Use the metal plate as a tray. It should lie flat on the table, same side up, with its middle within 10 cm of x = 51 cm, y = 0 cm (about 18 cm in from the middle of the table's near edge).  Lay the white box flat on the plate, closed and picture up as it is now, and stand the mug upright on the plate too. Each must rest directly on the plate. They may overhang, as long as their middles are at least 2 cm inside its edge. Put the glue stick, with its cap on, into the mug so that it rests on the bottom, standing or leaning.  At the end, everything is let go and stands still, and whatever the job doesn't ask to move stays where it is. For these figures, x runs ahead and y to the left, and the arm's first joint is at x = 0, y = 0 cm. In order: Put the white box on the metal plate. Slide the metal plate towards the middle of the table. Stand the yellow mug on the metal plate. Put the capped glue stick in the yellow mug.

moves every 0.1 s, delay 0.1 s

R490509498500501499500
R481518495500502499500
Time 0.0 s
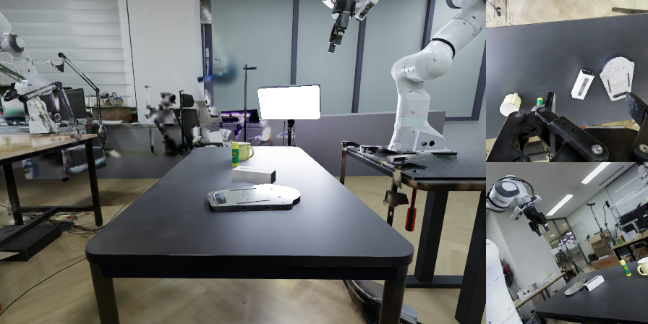C513 R581454507479598493491491401084e713396520

R470527492501503498500
R463533490501504498500
R462533490501504497500
R460533490501504497500
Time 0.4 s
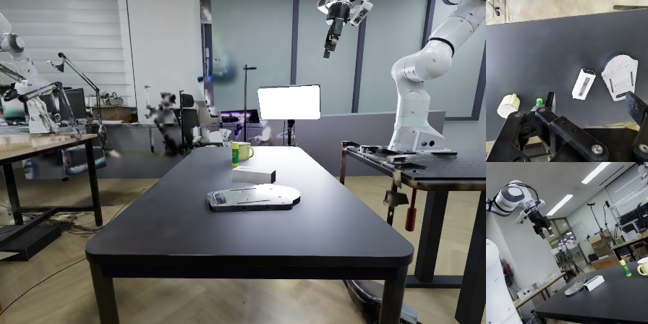C513 R573463504481598494489491401084e706392520

R459532491501504497500
R459529492501505497500
R457529492501505497500
R456530493501505497500
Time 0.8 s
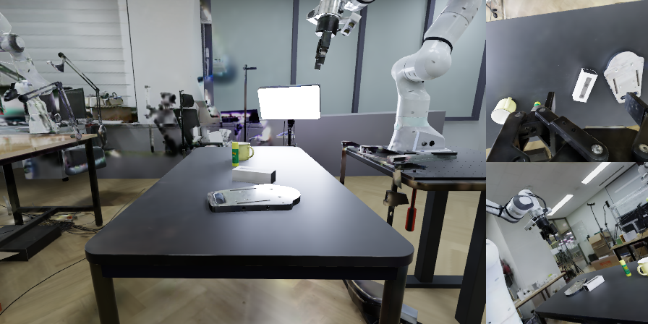C513 R565472502483598494486492401084e695388519

R457529493501504498500
R457531493502504498500
R456531493502505498500
R457531493502505497500
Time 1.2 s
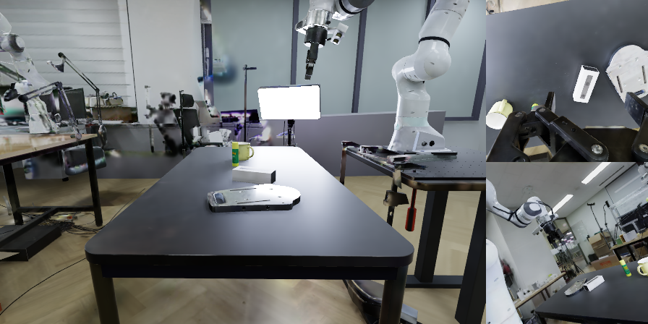C513 R555481499485599495482493402084e680385518

R457532493501504497500
R456533493501504498500
R457532493501504498500
R457533492501505498500
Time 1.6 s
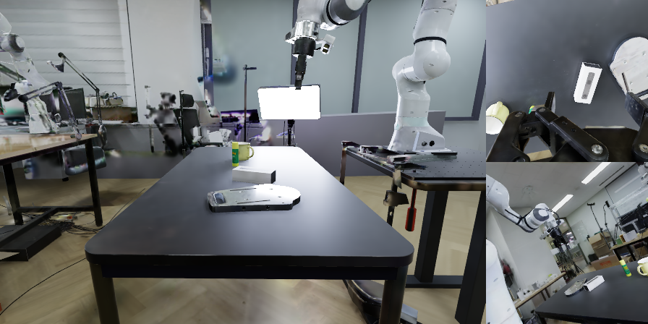C513 R546491497488599497479494402084e665385518

R457534492501505498500
R458534492500504498500
R459535492500504498500
R459537492500504498500
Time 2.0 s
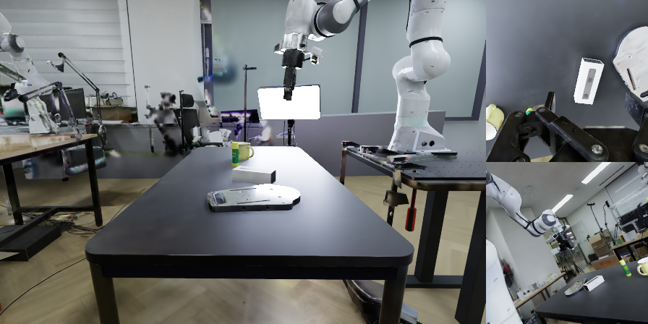C513 R537501495490600498475496403084e650387518

R460536492500504498500
R460537491500505498500
R460538490500505498500
R461537489500504498500
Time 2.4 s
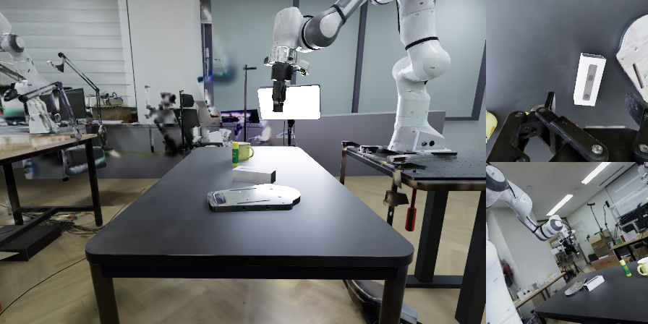C513 R528512493493600499471497404084e636392519

R462539489500504499500
R463541490501504499500
R465540492501504499500
R466542493501504499500
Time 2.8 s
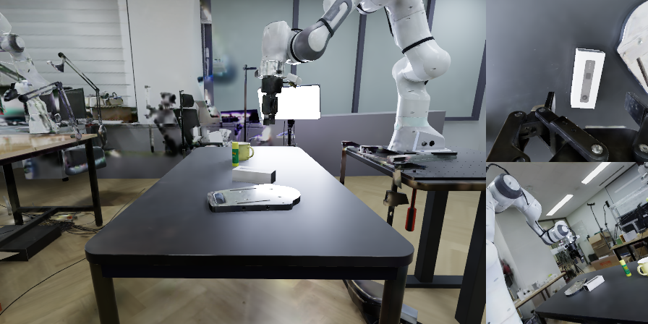C513 R520524491496600499468497405084e624400519

R467543494501504499500
R468543495501504499500
R470545495501505499500
R472544496501504499500
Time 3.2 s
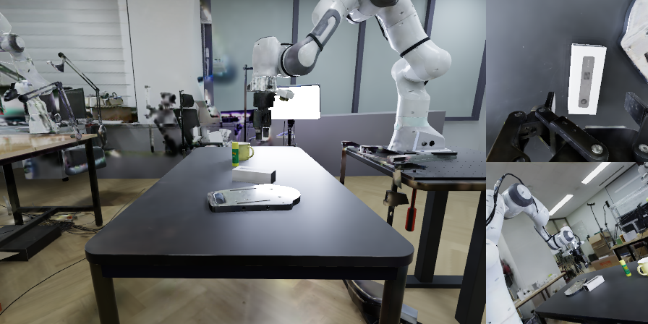C513 R514536489498600499465498406084e613409518

R476537497502504500500
R479533498502503500500
R482527498502503500500
R484523499502503500500
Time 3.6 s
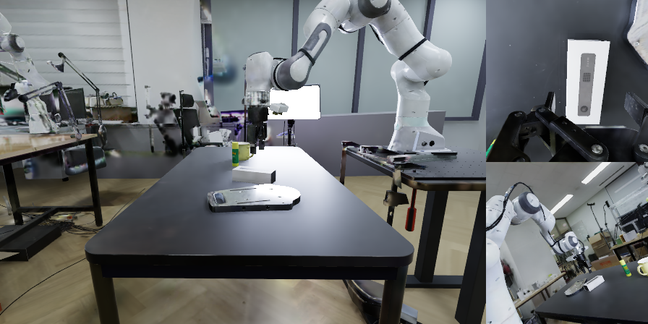C513 R510548488501600499462499407084e606417516

R487519500
R489516500
R490513501
R490511501
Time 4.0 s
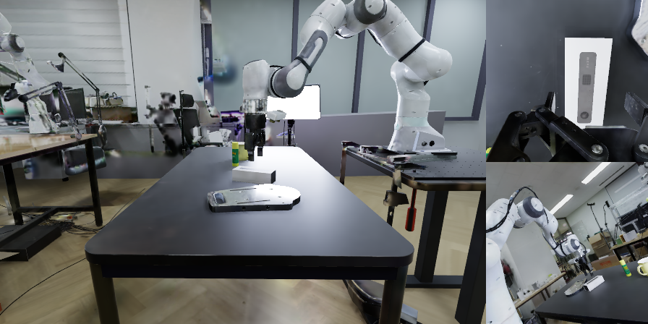C513 R509554487502600499461500408084e603422515

R491510501
R491510501
R492510501
R492508501
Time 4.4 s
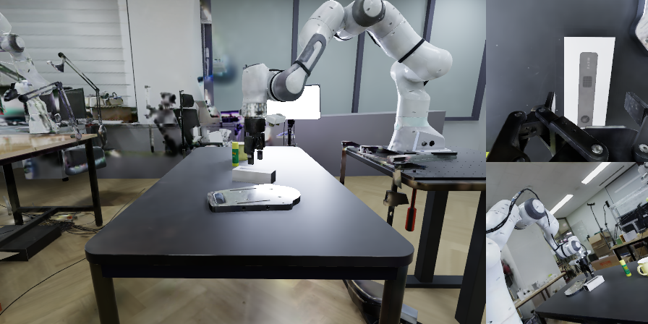C513 R509557487502600499461500408084e602424515

R492505501
R492502502
R492500502
R492500502
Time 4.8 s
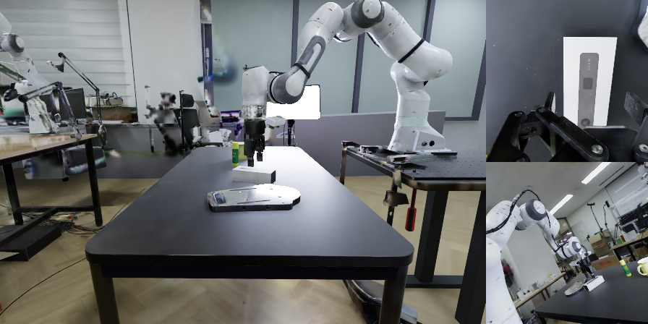C513 R508558487502600499460500408084e601425515

R494500501
R496501500
R498501500
hold
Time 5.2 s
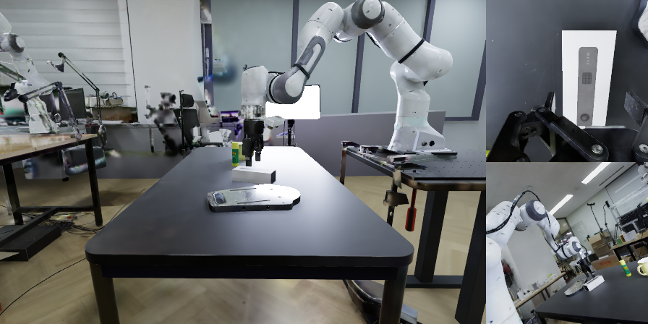C513 R507558488501600500460501408084e601426514

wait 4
R500509499
R499516499
R499518499
R499519499
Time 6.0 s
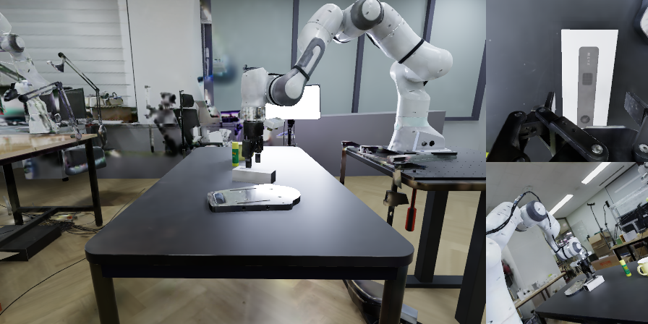C513 R507560488501600500460501408084e600427514

R498517499
R498514499
R498511499500499500500
R500510500
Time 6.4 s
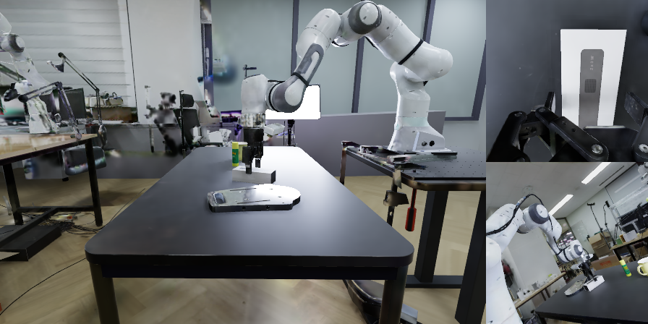C513 R507566487501600500460501408084e598430514

R502509500
R503509501
R503507501
R503504501
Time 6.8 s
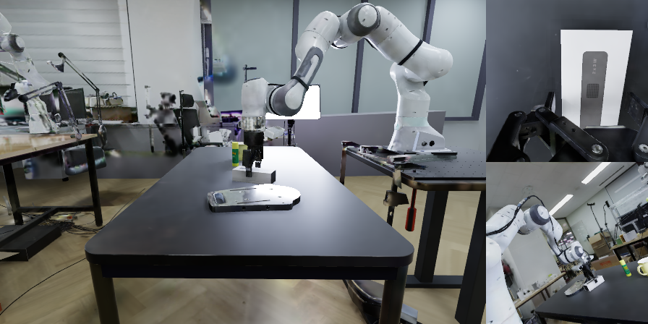C513 R507568488501600500460501408084e598432514

R502502500
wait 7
R502499501
hold
hold
hold
hold
R501498500
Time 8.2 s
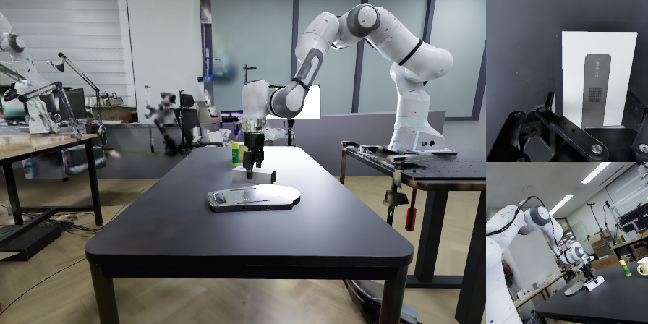C513 R507570488501600500460501408084e597432513

R501498500500500500460
R501498500500500500460
R501498500500500500460
R501497500500500500460
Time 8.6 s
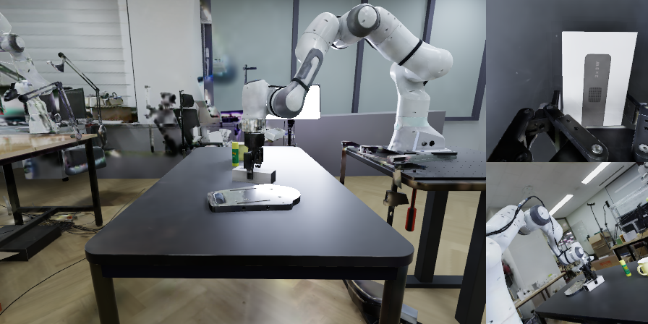C513 R507570488501600500460501408068e597432513

R501490500500500500460
R500483500500500500460
R500469500500500500460
R501458500
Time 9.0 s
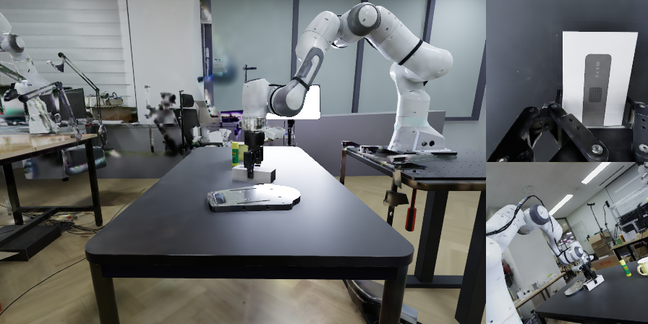C513 R507568488500600500461500408065e598431513

R504465500
R506476500
R507489499
R507497498
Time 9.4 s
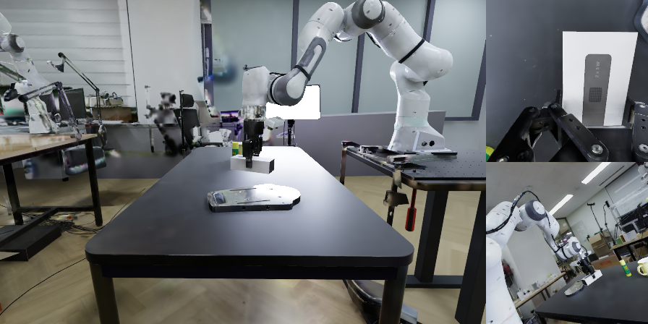C513 R506558488498600501461501408065e601425514

R506500498498500497490
R504500498
R501498498
R499498498
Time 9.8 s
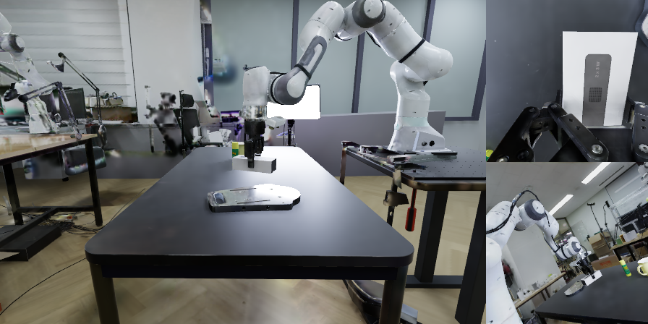C513 R508558488500600501461501408065e601425514

R498498499
R498498500
R498499500
R498500500
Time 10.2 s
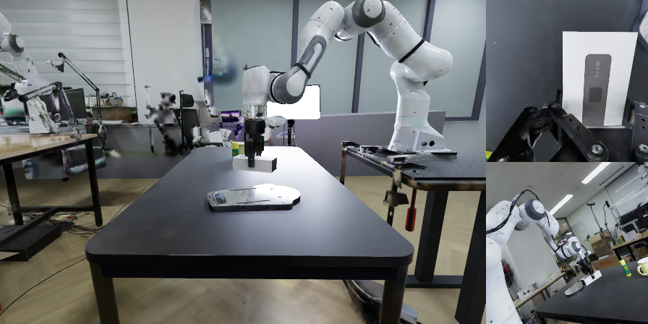C513 R508558488501600500461500408065e601424514

hold
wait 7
R502495491501506500490
R505488482501512500490
R509486469501519501490
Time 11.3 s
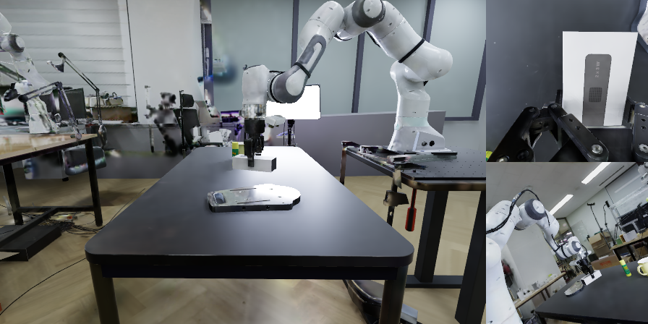C513 R508557487501600499459500409065e602424514

R514485460501523501490
R513488469502518501490
R516491471502519500490
R517493472503521500490
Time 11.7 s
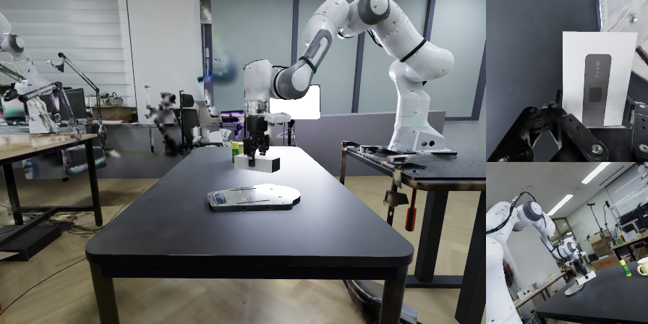C513 R510555475501600498444499417065e603423509

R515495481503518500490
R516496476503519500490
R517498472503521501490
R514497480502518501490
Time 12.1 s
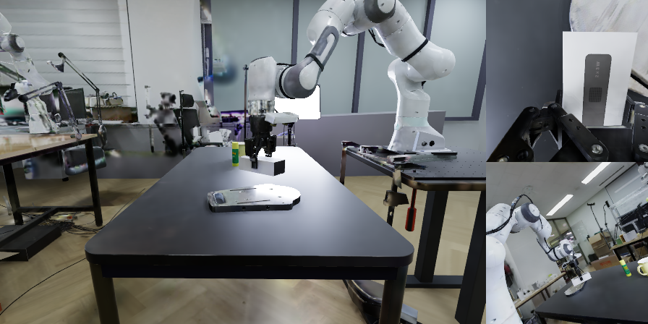C513 R513554465501600498431499428065e604423504

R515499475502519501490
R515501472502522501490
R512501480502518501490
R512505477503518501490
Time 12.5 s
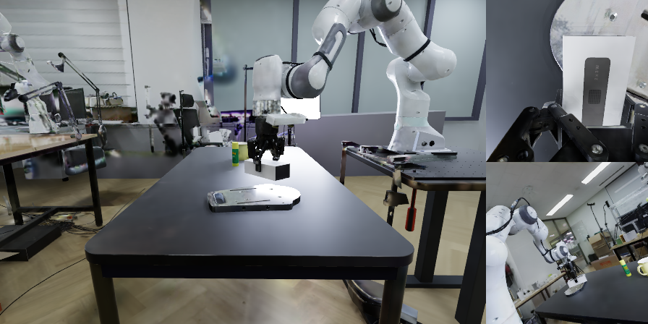C513 R517555456502600498419500441065e606423499

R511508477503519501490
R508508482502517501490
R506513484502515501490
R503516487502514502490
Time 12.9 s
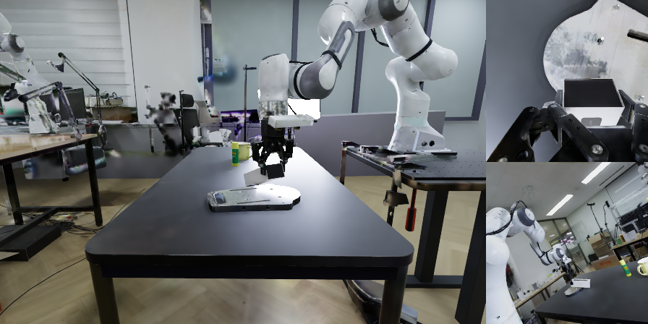C513 R522556447502600499411501455065e608423493

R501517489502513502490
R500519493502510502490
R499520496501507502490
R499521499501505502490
